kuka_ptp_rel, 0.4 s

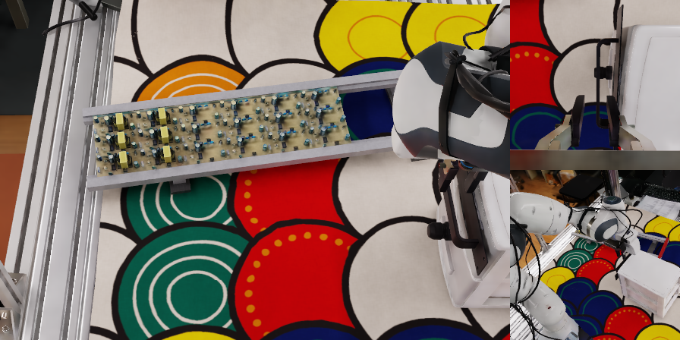R joints -5 -13 -5 -150 -2 136 37, 412 -74 205, -1 1 -100, -3 -100 -1, 23. Camera -7 207 892, 54 -3 -84, -2 -100 2

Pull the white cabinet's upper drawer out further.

PTP_REL {A1 0.06, A2 3.39, A3 -0.11, A4 -1.48, A5 0.21, A6 4.87, A7 -0.17}
GRIP(22.4)
